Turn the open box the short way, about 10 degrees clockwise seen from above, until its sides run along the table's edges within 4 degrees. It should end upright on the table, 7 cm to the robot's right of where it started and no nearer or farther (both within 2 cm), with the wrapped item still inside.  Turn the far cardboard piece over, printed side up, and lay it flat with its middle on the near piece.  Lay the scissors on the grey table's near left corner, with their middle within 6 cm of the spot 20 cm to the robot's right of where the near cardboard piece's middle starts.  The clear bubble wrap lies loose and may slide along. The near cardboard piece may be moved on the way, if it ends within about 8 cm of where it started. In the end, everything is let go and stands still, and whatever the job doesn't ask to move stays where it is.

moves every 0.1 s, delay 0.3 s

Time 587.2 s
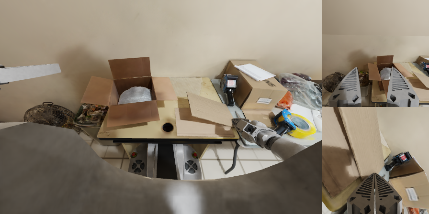C546 R610641354499553585549426547000e624557206 L426539316500535594600498501119e441551172 E500545

R499504483
R499504483
R500504482
R500504483e489499484
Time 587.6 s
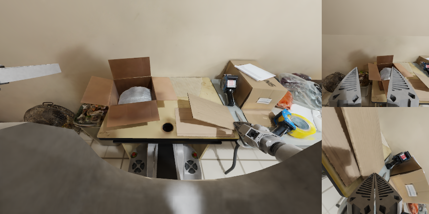C546 R610641348499553585549426547000e622555200 L426539316500535594600498501119e441551172 E500545

R500504483e487501483
R500504482
R499504483
R499504483
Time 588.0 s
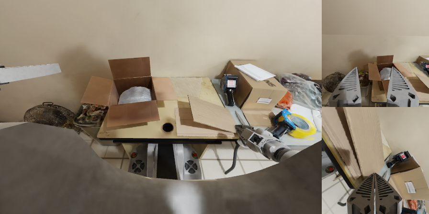C546 R610641343499553585549426547000e620553196 L426539316500535594600498501119e441551172 E500545

R500504482e486499484
R500504483e484501483
R500504483
R500504484
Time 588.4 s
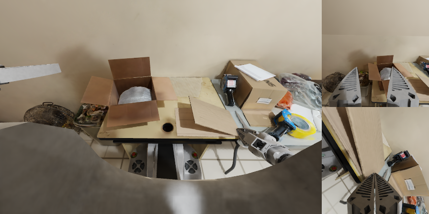C546 R609641338499553585549426547000e617552191 L426539316500535594600498501119e441551172 E500545

R500504484
R500504488e484504488
R500502490e481507487
R500500491
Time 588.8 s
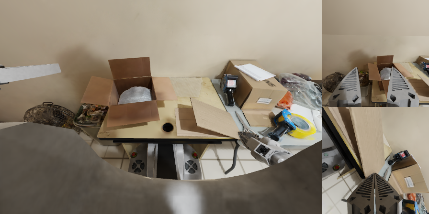C546 R609641333499553585549427547000e612551186 L426539316500535594600498501119e441551172 E500545

R500498494
R500496497
R500494499e486507493
R501492500e483509492
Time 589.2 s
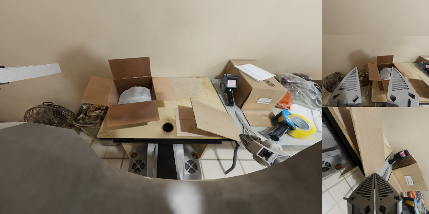C546 R609641330499554584550427547000e607552182 L426539316500535594600498501119e441551172 E500545

R501489502
R500486503
R499485501
R499484498e482503490
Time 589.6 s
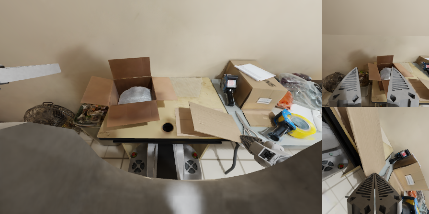C546 R609639329499555583550428548000e603553180 L426539316500535594600498501119e441551172 E500545

R499486497e478506490
R502489502
R502493504
R502495504
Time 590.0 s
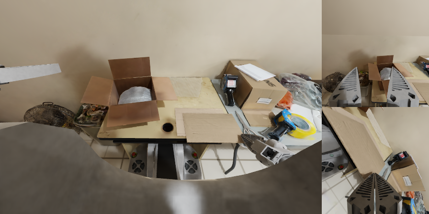C546 R607635327499556583550428549000e600553178 L426539316500535594600498501119e441551172 E500545

R502495503
R502496503
R501496503
R501497503
R501498502
